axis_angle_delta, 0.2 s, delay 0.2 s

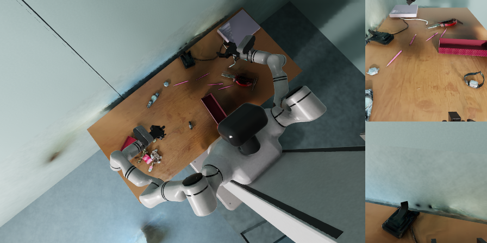R 425 -339 130, 79 19 -58, 25 -97 3, 64. L 299 184 81, 7 -78 -62, -100 -7 -2, 0. Camera 118 199 1213, 12 -10 -99, -63 -77 0

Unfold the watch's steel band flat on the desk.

left position: -2.1 -3.1 -1.2; rotation: 0.07 0.02 -1.00 13.7
